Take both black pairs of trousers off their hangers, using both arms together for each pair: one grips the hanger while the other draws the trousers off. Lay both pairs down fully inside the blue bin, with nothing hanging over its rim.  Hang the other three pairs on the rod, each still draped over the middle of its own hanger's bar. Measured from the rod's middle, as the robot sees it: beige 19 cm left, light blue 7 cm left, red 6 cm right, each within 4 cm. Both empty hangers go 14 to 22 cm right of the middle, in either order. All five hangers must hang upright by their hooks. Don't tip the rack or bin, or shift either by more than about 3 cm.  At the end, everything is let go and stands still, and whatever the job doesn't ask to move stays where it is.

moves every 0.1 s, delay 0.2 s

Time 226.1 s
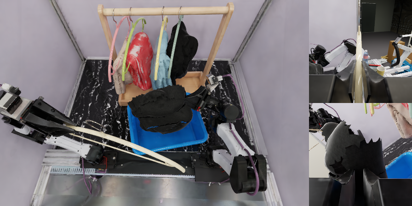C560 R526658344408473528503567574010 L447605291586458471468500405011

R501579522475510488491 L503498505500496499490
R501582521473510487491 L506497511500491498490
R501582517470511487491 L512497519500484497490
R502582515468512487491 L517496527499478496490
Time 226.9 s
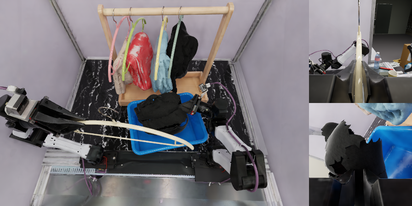C560 R526686352410500544524584549010 L453606297589457488486499401011

R504566504477513483491 L531493541500469494490
R504565503478513482491 L538493542500470493490
R505562500481511480491 L550496542500471494490
R505558499483510480491 L557499543501470494490
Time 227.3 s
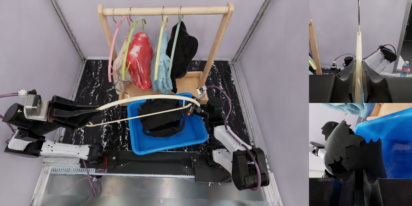C560 R526699356417517553538587531010 L461607308587453517518498402011

R504547497487506483491 L559500550501467495490
R502537496489503486491 L556500556502466494490
R502526495492502490491 L553499558502468495490
R504526493493501491491 L551499557502470495490
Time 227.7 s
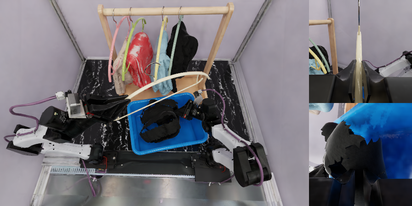C560 R526710357424534555551584517010 L485612322578454543548498412011

R506527492493502492531 L550498556502473496490
R507528492492502492531 L549495556502475496490
R506527491492501492527 L546488557503477495490
R504524489493500494500 L541481557503479494490
